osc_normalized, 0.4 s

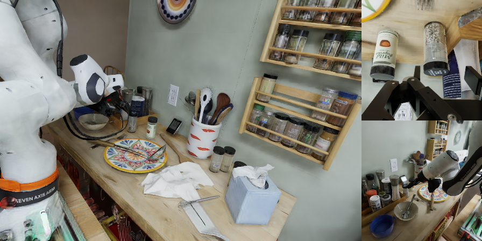R 436 312 130, 69 16 -71, -24 97 0, 65. Camera -80 -530 508, 69 62 -37, 71 -68 17

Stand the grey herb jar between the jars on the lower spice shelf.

[0.221, 0.050, -0.214, 0.000, 0.000, 0.000, -0.49]
